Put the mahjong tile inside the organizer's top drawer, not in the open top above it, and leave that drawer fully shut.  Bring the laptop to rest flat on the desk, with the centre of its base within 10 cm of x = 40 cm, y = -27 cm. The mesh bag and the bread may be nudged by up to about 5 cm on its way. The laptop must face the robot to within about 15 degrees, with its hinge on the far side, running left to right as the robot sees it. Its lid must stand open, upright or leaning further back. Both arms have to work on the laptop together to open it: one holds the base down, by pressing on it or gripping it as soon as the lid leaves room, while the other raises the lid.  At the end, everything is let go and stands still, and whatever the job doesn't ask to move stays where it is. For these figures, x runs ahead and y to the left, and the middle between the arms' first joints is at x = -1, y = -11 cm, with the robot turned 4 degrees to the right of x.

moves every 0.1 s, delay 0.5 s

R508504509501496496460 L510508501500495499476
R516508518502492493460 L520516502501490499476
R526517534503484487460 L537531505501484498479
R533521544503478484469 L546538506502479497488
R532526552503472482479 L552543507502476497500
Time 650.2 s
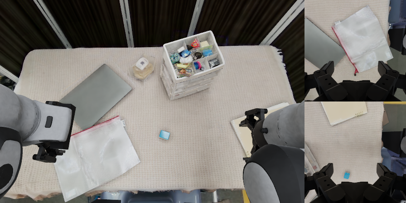C571 R565625263499600502495501400085e560544143 L438625269500600503496503400085e436544148

R529529553502468483489 L553543507502475497500
R518535553501463485500 L555543507502475496500
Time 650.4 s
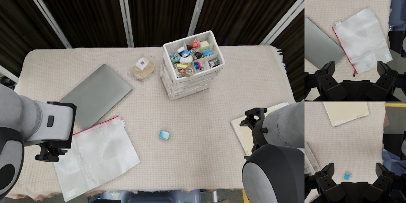C571 R568626266504600504502503400071e560543146 L442628269501600503503503400073e436543149

R511539552500460487500 L554544507502475496500
R496543549501457490500 L553544507502475497500
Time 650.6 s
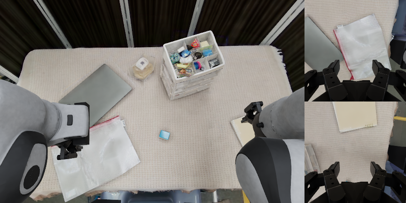C571 R574630275515599508519505402051e560540154 L451636270502600504519503402061e438542152

R487544547501456493500 L554544507502475497500
R471543538503456498500 L555543508502475497500
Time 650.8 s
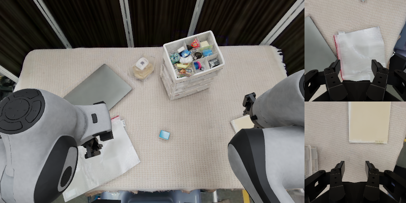C571 R580636286525596514543502410040e561537165 L462645271503600506537504407061e440540158

R463539535505455500500 L553543509502475497500
R461527523506464503500 L551541509502476497500
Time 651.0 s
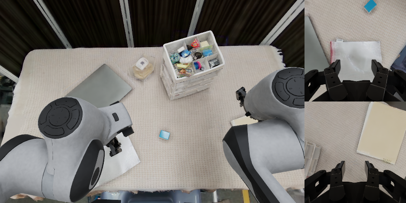C571 R581644296529593522568496427040e562535177 L473654272505600508554504416061e442538166

R472515512505477504500 L530524507502486498500
R482509505503485502500 L534527506502484497500e496512558
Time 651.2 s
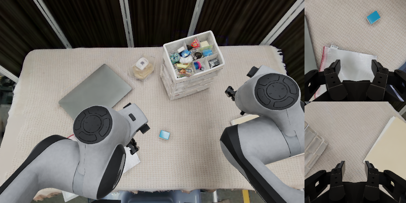C571 R578654306525592531588492453040e563536189 L484663273506599510569504427061e446536176

R484509504503487501500 L523517503501489498500
R483508506504487503500e526507514 L515512502500494499500e498507526
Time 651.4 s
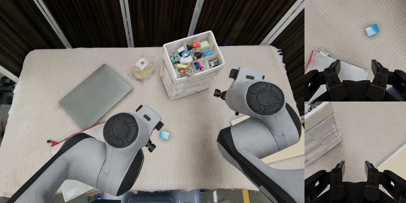C571 R570662313513590541599493485040e564538200 L495672274506599512581502441061e449536189

R489501507504492503500e524505508 L504504503
R482498506505488504500e530506507 L508506503501495500500
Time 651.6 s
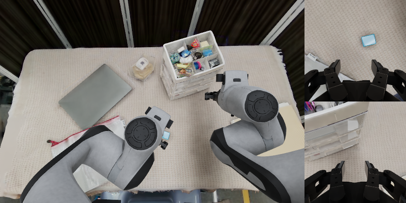C571 R564666316503589545600496502040e564539205 L502677276506599514587502450061e449537199

R472500506507482505500 L519515501501490499500
R480502504505489505500 L518514501501493499500
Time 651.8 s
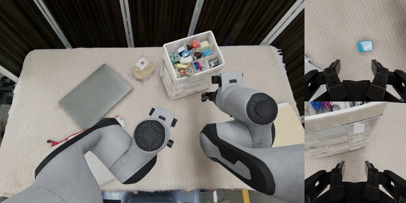C571 R561666316499588547599496510040e565540207 L505680276506599515590501456061e449539205

R497501502501497502500 L506506504
L496497504
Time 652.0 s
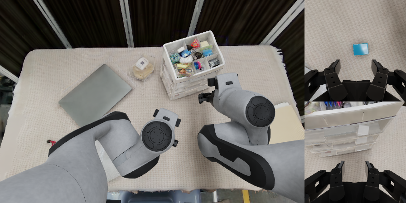C571 R558668318493587549598497518040e569541209 L508682277506599515591500459061e449540210

R498498500
hold
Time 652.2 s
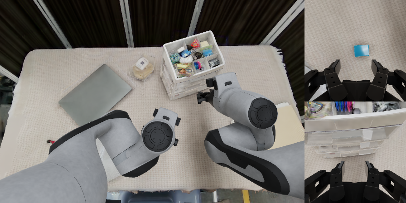C571 R551667319484584552595499531040e576543211 L511684276506599516594500466061e449542214

hold
hold
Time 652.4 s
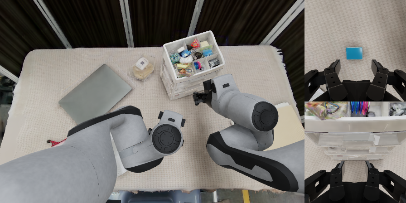C571 R551668319481583553594501533040e579544213 L513686277506598516595500468061e450543217

hold
R500502506502500500500 L501507502
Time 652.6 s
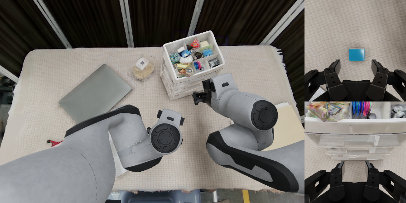C571 R550667319481583552594500533040e579544212 L512686277505598517595500467061e450543217

R500503513503500501500 L502514504
R497505520504500501500 L504524508
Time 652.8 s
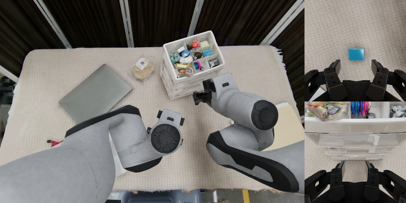C571 R551668319481583552594500533040e579544213 L513686277506598517595500467061e450543217

R498506523503499501500 L505527510
R497504519 L504523509
R497502514 L503518506
R498500509 L501512504
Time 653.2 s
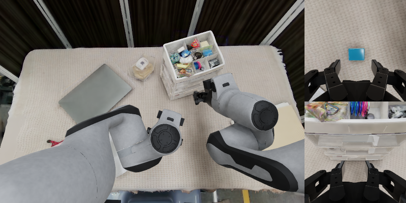C571 R551668321481582554594500533040e578545214 L512688277506598517595500467061e450544219

R497500507 L501510503
R498501504 L501506502
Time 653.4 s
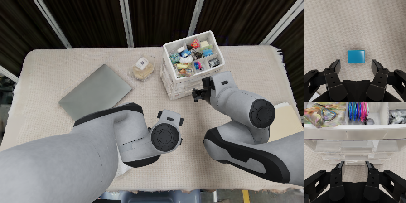C571 R550669325480580556594500533040e578546218 L513694279506599516595500467061e452547225

R500502502 L501502502
hold
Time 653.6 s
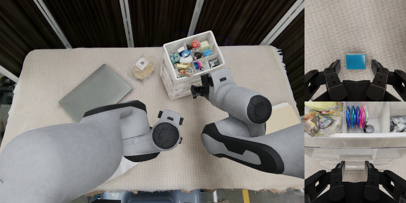C571 R550669328480580556594500534040e578548220 L514697280506598516595500467061e453550229

hold
hold
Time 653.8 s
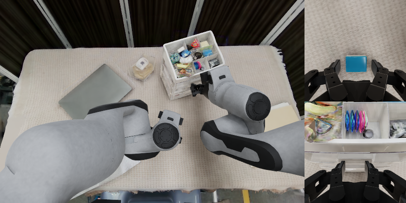C571 R549669330480580556594500534040e578548221 L514699280506598516595500467061e454551230

hold
hold
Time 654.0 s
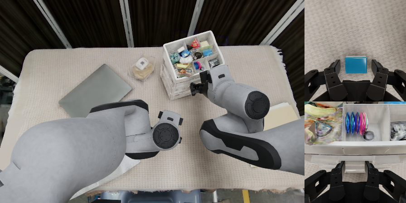C571 R549669330480580556594500534040e578548221 L514700281506598516594500467061e454551231

hold
R500500500500500500515 L500500500500500500460
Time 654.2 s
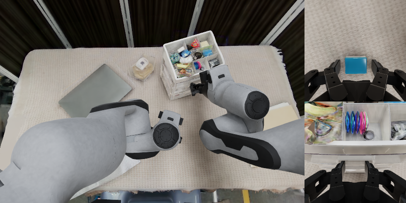C571 R549669330480580556594500534040e578548221 L514700281506598517595500467061e454551231

R500500500500500500515 L499500500500500500460
R500501501500500500511 L499500500500500500460
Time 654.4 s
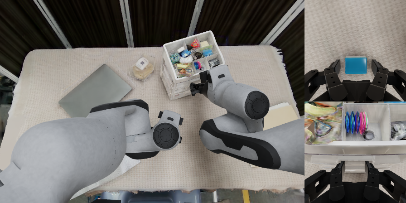C571 R549669330480580556594500534040e578548221 L514700281506598517595500467061e454551231

L500500500500500500460
R500501501 L500499500499500500460
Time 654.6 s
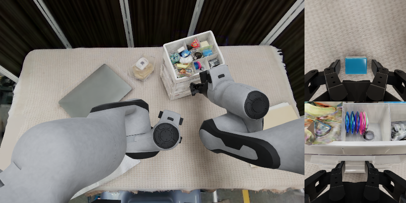C571 R549669330480580556594500534040e578548221 L514700281506598517595500467061e454551231

L500499500499500500460
R502501495 L500499500500500500460
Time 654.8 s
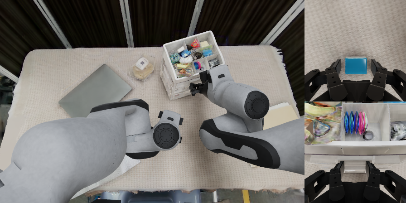C571 R549669330480580556594500534052e578548221 L514700281506598517595500467049e454551231

R503501490
R507500481498501500500 L500495499
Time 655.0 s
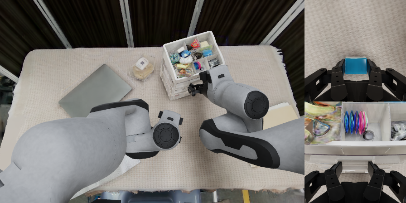C571 R549670330480580556594500534053e578548222 L514700281506598517595500467040e454551231

R509500475496501499500 L500491498
R510500472496501499500 L498483497
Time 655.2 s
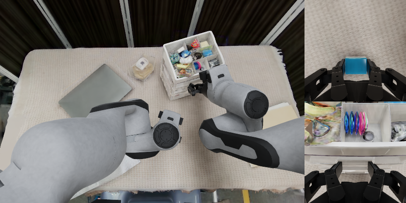C571 R549670330480580556594500534053e578548222 L514700281506599516595500467039e454551231

R509500473496500499500 L497479495
R509499474497500499500 L497477495
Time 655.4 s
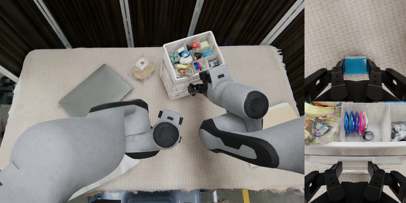C571 R549670329480580557594500534053e578548221 L514700281506598517595500467039e454551231

R509499474497500499500 L497478495
R507499480497501499500 L498483496
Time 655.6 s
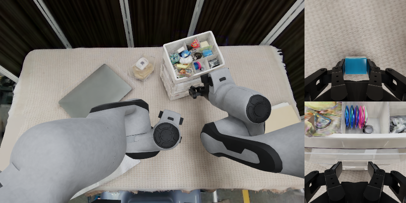C571 R551670325480581555594500534053e578547218 L514698281506598517595500467039e454550229

R505499484 L498487497
R503499493499501500489 L498494498
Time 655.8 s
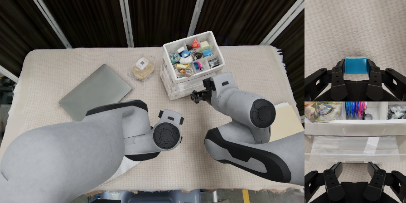C571 R552670320481583553594500534053e580545215 L514694280506598517595500468039e452548226

R502499497500500500489 L499499498
R501499499500500499491
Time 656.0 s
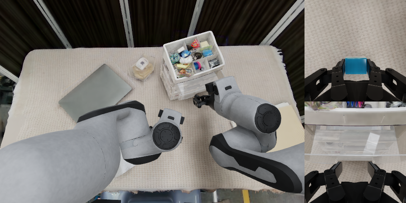C571 R554670315481584551594500534053e581544211 L514690279506598517595500468039e451545222

hold
hold
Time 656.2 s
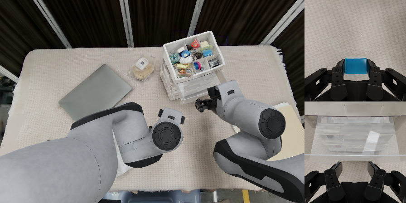C571 R555670312482585550594500534053e581543209 L513687279506598517595500468039e450544219

R500500500
hold
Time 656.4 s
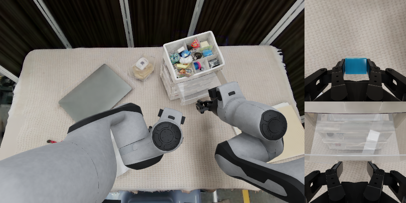C571 R556670311482585550594501533042e582543208 L513686279506598517595500468039e450543218

hold
hold
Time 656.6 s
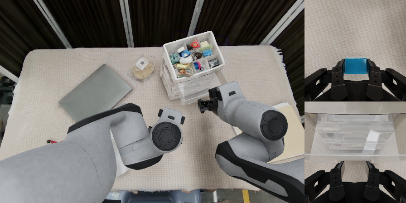C571 R555669311482585550594500534042e582543208 L513686279506598517595500468039e450543218

hold
hold
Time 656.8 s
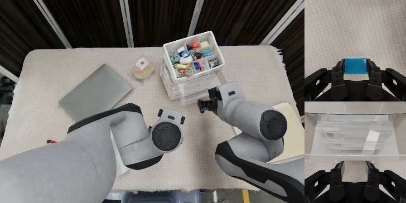C571 R555669311482585550594500533042e581543208 L513686279506598517595500468039e450543218

hold
hold
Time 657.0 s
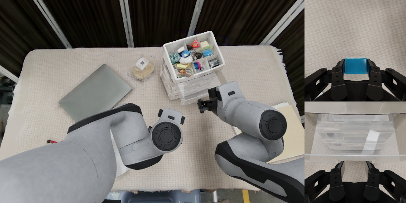C571 R555669311482585550594500533042e581543208 L513686278506598517595500468039e450543218

hold
R501499498 L502489508500498500490
R502499495 L504479515500495500490
R504497491 L506460528500492500490
R504497488 L508451532500490501490
R503492488500498501466 L509445537500489501490
R500489489500496501466 L510445538499489501490
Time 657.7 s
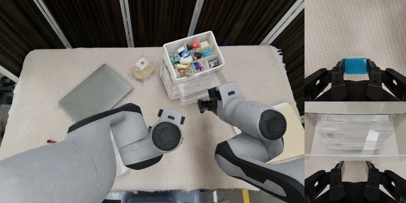C571 R555669311483585550594500533042e581542208 L514686279506598517595500469039e450543218

R499485491500494501470 L515451538499488500490
R499485491500493500480 L519456538499488500490
